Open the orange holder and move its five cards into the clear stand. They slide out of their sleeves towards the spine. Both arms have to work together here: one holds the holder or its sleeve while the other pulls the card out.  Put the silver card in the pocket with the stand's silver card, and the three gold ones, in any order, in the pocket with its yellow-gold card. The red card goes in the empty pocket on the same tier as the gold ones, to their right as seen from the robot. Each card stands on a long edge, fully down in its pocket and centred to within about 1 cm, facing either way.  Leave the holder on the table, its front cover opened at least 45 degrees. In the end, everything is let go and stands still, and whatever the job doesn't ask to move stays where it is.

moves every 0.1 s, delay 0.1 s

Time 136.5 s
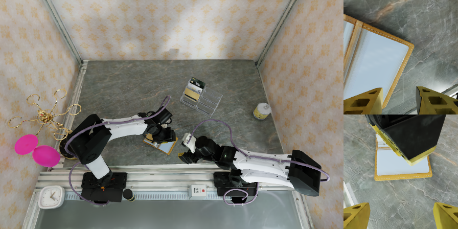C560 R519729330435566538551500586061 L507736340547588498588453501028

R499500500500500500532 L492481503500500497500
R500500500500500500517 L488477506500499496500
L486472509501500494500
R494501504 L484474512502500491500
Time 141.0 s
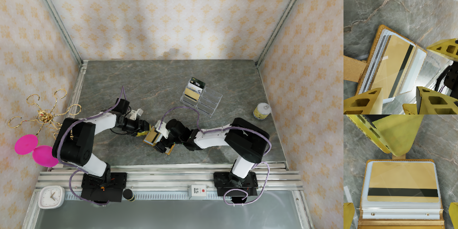C560 R490736347435569532545500589092 L479733351575566502566425507028

R502507500498502497500 L511505506503500495500
R503507499498502496500 L510505506502500496500
R504508499498502496500 L510506505502500497500
R504507499498502497500 L509507503
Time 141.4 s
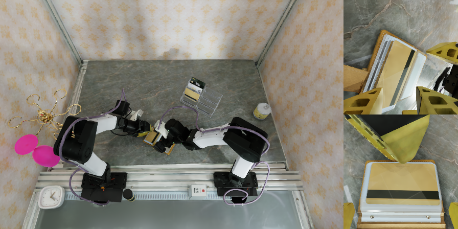C560 R489737347436570532545500589092 L480735352576564504564424508028

R504506499498502497500 L508508502
R504505498499502497500 L507505502
R504504499499502498500 L505507501500500500500
R504505499499502498500 L503510499499500502500
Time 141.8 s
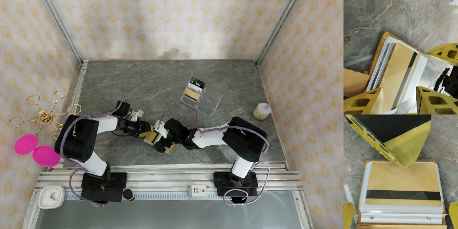C560 R489737347437571531545500589092 L481736352577563505563423508028

R505505499499502498500 L501511499498500503500
R504505498499502498500 L501511499498500503500
R504504499 L502511499499500503500
R504503500 L501511499499500503500
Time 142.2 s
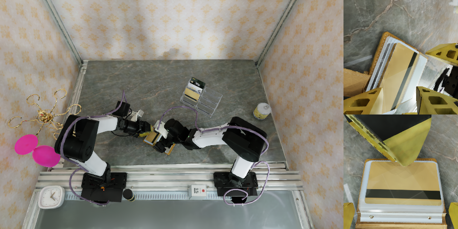C560 R489737347437571532545500589092 L481736352577563505563422508028

R503503500 L501511499499500503500
R502502500 L501511499498500503500
R502502499 L501511499498500503500
R502502499 L501511499499500503500
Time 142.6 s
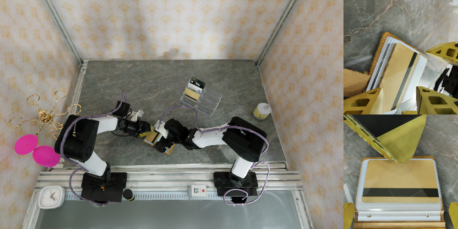C560 R490738348438572532547500588092 L481736352577563505563422508028

R501501499 L501511499499500503500
R501501499 L501511499499500503500
R501501499 L501511499499500503500
R501501499 L501511499499500503500
R501501499 L501511499499500503500
R501501499 L501511499499500503500
R501501499 L501511499499500503500
R501501499 L501511499499500503500
R500502499 L501511499499500503500
R499502499 L501511499499500503500
R498503499 L501511499499500503500
R497504499 L501511499499500503500
R496503500 L501511499499500503500
R495501500500501501500 L501511499499500503500
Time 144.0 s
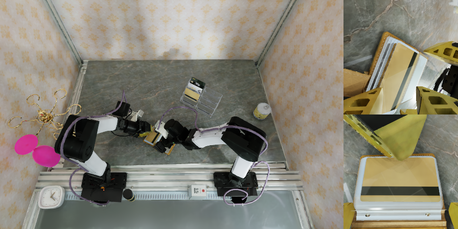C560 R490739348439573532547500588092 L481736352577563505563422508028

R495499501 L501511499499500503500
R494497501 L501511499499500503500
R494496500 L501511499499500503500
R494496500 L501511499499500503500
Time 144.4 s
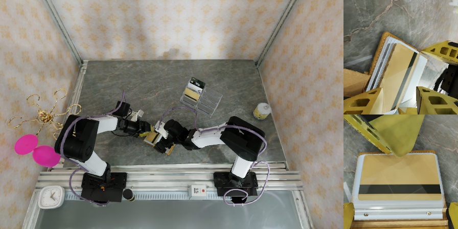C560 R491740348440573532548501588092 L481736352577563505563422508028

R494496500 L501511499499500503500
R494496501 L501511499499500503500
R494496501 L501511499499500503500
R495496501 L501511499499500503500
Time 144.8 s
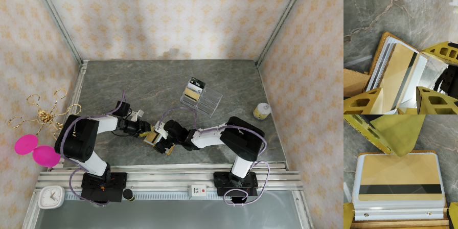C560 R490740348440573533548500588092 L481736352577563505563422508028

R495496501 L501511499499500503500
R495496501 L501511499499500503500
R495496501 L501511499499500503500
R496496501 L501511499499500503500
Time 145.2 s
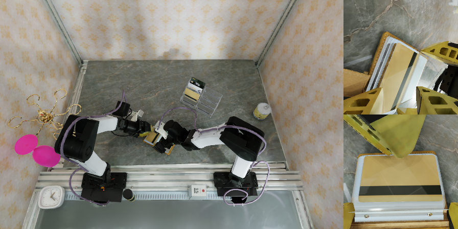C560 R490740348440573533548500587092 L481736352577563505563422508028

R496496501 L501511499499500503500
R496496501 L501511499499500503500
R496496501 L501511498499500503500
R497497501 L501511499499500503500
R497497501 L501511498499500503500
R497497501 L501511498499500503500
R497497501 L501511499499500503500
R497497501 L501511499499500503500
R497497501 L501511498499500503500
R498497501 L501511498499500503500
R498497502 L501511498498500503500
R499497502 L501511498498500503500
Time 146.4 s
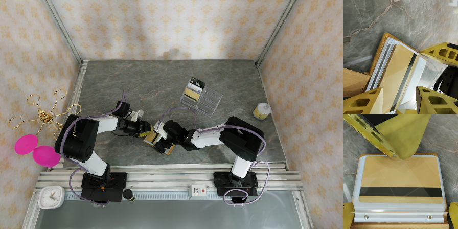C560 R489740348440573533548500588092 L481736352578563505563422508028

R499497502 L501511498498500503500
R499497502 L501511498498500503500
R499497502 L501511498498500503500
R499497502 L501511498498500503500
R499497502 L501511498498500503500
R499498501 L501511498498500503500
R500498501 L501511498498500503500
R500498502 L501511498498500503500
R500498501 L501511498498500503500
R500498501 L501511498498500503500
R500498501 L501511498498500503500
L501511498498500503500
L501511498498500503500
L501511498498500503500
L501511498498500503500
L501511498498500503500
R500498501500502500500 L501511498498500503500
R500497501500503500500 L501511498498500503500
R500497501500503500500 L501511498498500503500
R499496500500503500500 L501511498498500503500
R498496500500503500500 L501511498498500503500
R497496500500503500500 L501511498498500503500
R497496500500503500500 L501511498498500503500
R499497500500503500500 L501511497498500503500
R505505497498503497500 L501511497498500504500
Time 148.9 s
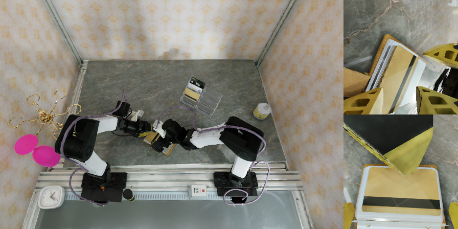C560 R486736349437569535548500588092 L481736353578563505562422508028

R512513492497502494500 L501511497498500504500
R513514492496502493500 L501511497498500504500
R513514492496501493500 L501511497498500504500
R512513494497501494500 L501511497498500504500
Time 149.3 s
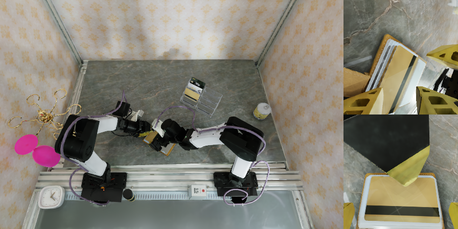C560 R486736349437569536550501587092 L481736353578563505562422508028

R510511495498500495500 L501511497498500504500
R507507496498500497500 L501511497498500504500
R505505496 L501511497498500504500
R503503498 L501511497498500504500
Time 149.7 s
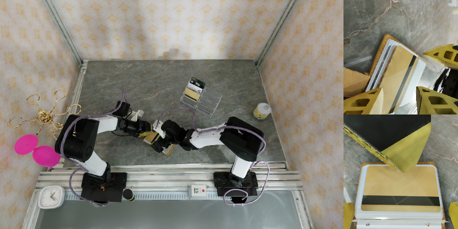C560 R488738348440572535551500586092 L481736353578563505562422508028

R501502498 L501511497498500504500
L501511497498500504500
L501511497498500504500
L501511497498500504500
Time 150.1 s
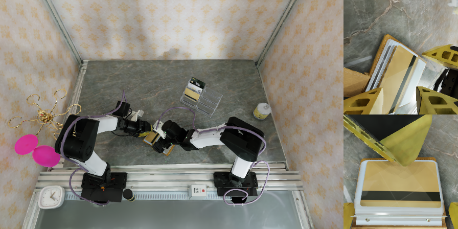C560 R489739348441573535551500586092 L481736353578563505562422508028

L501511497498500504500
R498499499500501501500 L501511497498500504500
R498499499 L501511497498500504500
R498500499501502500500 L501511497498500504500
L501511497498500504500
L501511497498500504500
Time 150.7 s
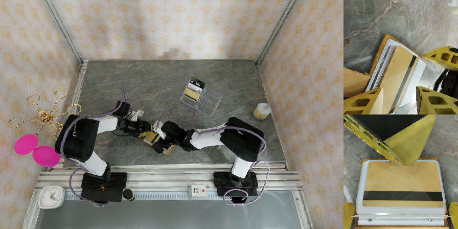C560 R488739347441573535551500586092 L481736353578563505562422508028

L501511497498500504500
L501511497498500504500
L501511497498500504500
L501511497498500504500
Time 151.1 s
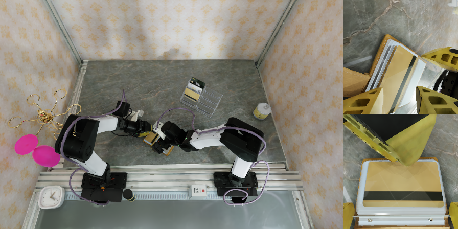C560 R488739347441573536552500585092 L481736353578563505562422508028

L500511497498500504500
L501511497498500504500
L501511497498500504500
R499500502 L501511497498500504500
R499500502 L500511497498500504500
R499499502 L500511497498500504500
L501511497498500504500
R499500502 L501511497498500504500
R498500502 L501511497498500504500
R498500502 L501511497498500504500
R497500503 L501511497498500504500
R498500503 L501511497498500504500
R498500502 L500511497498500504500
R498500502 L500511497498500504500
R498500502 L501511497498500504500
R498500502 L501511497498500504500
R498500502 L501511497498500504500
R498500502 L500511497498500504500
R498500502 L500511497498500504500
R498499502 L501511497498500504500
R498499502 L501511497498500504500
R498499502 L500511497498500504500
R498499502 L501511497498500504500
R498499501 L501511497498500504500
R498499501500500501490 L501511497498500504500
R498499501500500501490 L500511497498500504500
R498500502500500500494 L500511497498500504500
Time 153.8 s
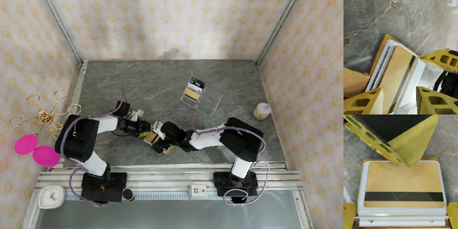C560 R488739347441573536552500585086 L481736353578563505562422508028

R498500501 L500511497498500504500
R498499501 L500511497498500504500
R498499501 L501511497498500504500
R498499501 L501511497498500504500
R498499501 L500511497498500504500
R498499501 L500511497498500504500
R498499501 L501511497498500504500
R498500500 L500511497498500504500
R498499500 L500511497498500504500
R498499501 L501511497498500504500
R498499501 L500511497498500504500
R498499501 L500511497498500504500
R498499501 L500511497498500504500
R498499501 L500511497498500504500
R498499500 L501511497498500504500
R498499500 L500511497498500504500
R499499500 L500511497498500504500
R501499499 L500511497498500504500
R502499499 L500511497498500504500
R504499498 L500511497498500504500
R506499497 L501511497498500504500
R507499495 L500511497498500504500
R509499494 L500511497498500504500
R511499493 L500511497498500504500
R511499493 L501511497498500504500
R511499493 L500511497498500504500
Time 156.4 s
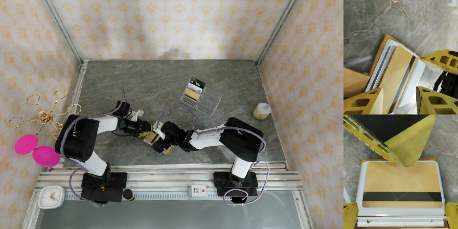C560 R488739347441572536552500585084 L481736353578563505562422508028

R511500493 L500511497498500504500
R511500493 L501511497498500504500
R511500493 L500511497498500504500
R510500494 L500511497498500504500
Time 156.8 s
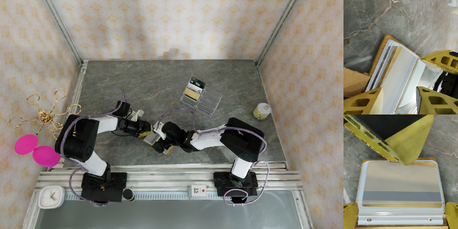C560 R489738347441572537552500585083 L481736353578563505562422508028

R506500496 L500511497498500504500
R503500498 L500511497498500504500
R502502498 L500511497498500504500
R502503498 L500511497498500504500
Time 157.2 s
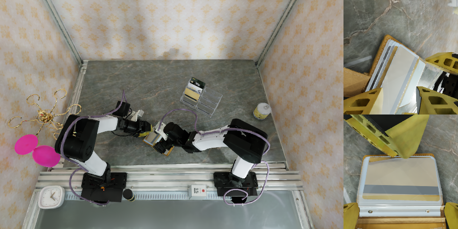C560 R490738346441572537552500585083 L481736353578563505562422508028

R502502498 L500511497498500504500
R501501499 L500511497498500504500
L500511497498500504500
L500511497498500504500
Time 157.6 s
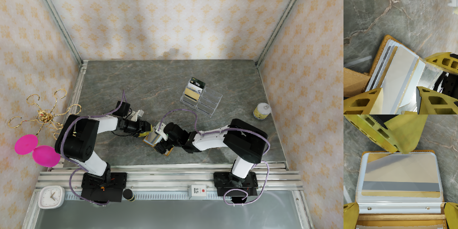C560 R491738346442573536552500585083 L481736353578563505562422508028

L500511497498500504500
L500511497498500504500
R498496500500501500460 L500511497498500504500
R497493500500503501460 L500511497498500504500
R495491501500503501466 L500511497498500504500
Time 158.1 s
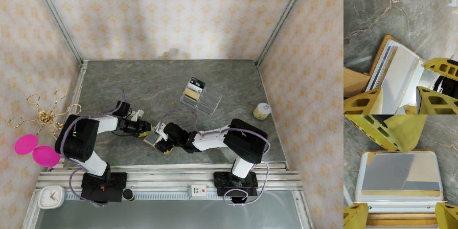C560 R491739346442573536553500585054 L481736353578563505562422508028

R492491503500503501486 L500511497498500504500
R488491505501502501493 L500511497498500504500
R484490508501502502500 L500511497498500504500
R484491507501502502500 L500511497498500504500
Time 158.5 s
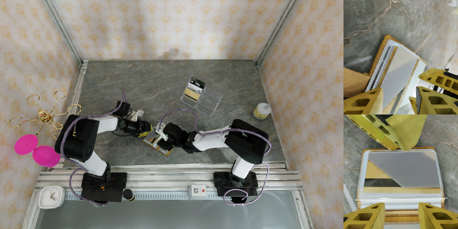C560 R491738345443574536553500585030 L481736353578563505562422508028

R487496506 L500511497498500504500
R491502504 L500511497498500504500
R492506504 L500511497498500504500
R493508504 L500511497498500504500
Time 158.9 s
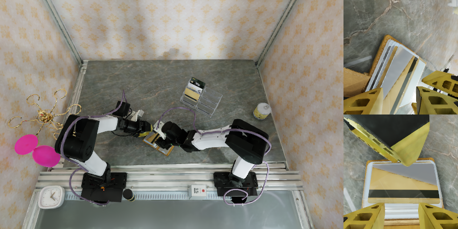C560 R489735346442572537554501584030 L481736353578563505562422508028

R494510503 L500511497498500504500
R495510503500501499500 L500511497498500504500
R495509503 L500511497498500504500
R494507503 L500511497498500504500
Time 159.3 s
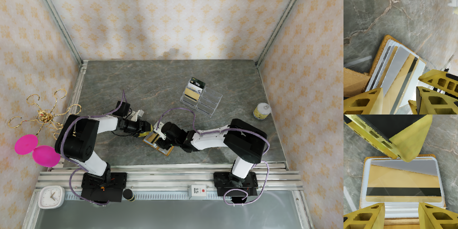C560 R490737346443574536554500584030 L481736353578563505562422508028

R494506503 L500511497498500504500
R494505503 L500511497498500504500
R494505503 L500511497498500504500
R494505503 L500511497498500504500
R494503503 L500511497498500504500
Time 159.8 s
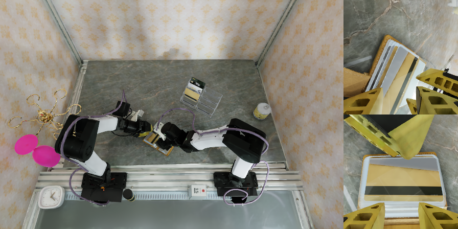C560 R490739346444574536554500584030 L481736353578563505562422508028

R493498503 L500511497498500504500
R493494504 L500511497498500504500
R494494504 L500511497498500504500
R494495503 L500511497498500504500
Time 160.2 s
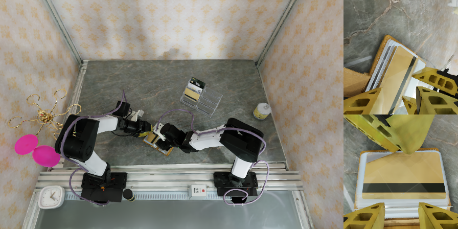C560 R490740346445575536555500584030 L481736353578563505562422508028

R494495503 L500511497498500504500
R494495503 L500511497498500504500
R495495503 L500511497498500504500
R498495501501500503500 L500511497498500504500
R501496499502500503500 L500511497498500504500
R502497498502500504500 L500511497498500504500
R504497497502500504500 L500511497498500504500
R504494497502500504500 L500511497498500504500
R503492497501500503500 L500511497498500504500
R502487498 L500511497498500504500
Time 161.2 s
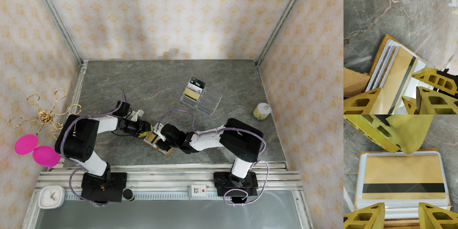C560 R490740346444574537555500584030 L481736353578563505562422508028

R501482499 L500511497498500504500
R501482499 L500511497498500504500
R501483499 L500511497498500504500
R502487498 L500511497498500504500
R506494497 L500511497498500504500
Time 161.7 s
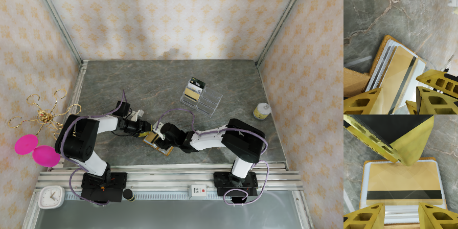C560 R488737346442572538555500583030 L481736353578563505562422508028

R507496496 L500511497498500504500
R507496496 L500511497498500504500
R507497496 L500511497498500504500
R507502496 L500511497498500504500
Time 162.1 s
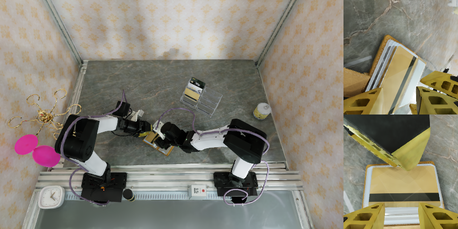C560 R488734347440570539555500583030 L481736353578563505562422508028

R507506496498499497500 L500511497498500504500
R506508496498499497500 L500511497498500504500
R505507497 L500511497498500504500
R504505498 L500511497498500504500
